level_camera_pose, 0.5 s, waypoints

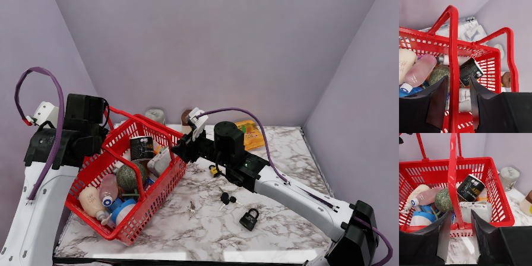R -68 482 416, -84 10 53, 53 2 85, 32. L -319 437 400, -57 51 65, 44 -47 76, 32. Camera 826, 1 72 70, 100 -1 0
R483620354416510553553502585032 L420609350443551565544453576032

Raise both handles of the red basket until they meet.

R474620352416509554552485584020
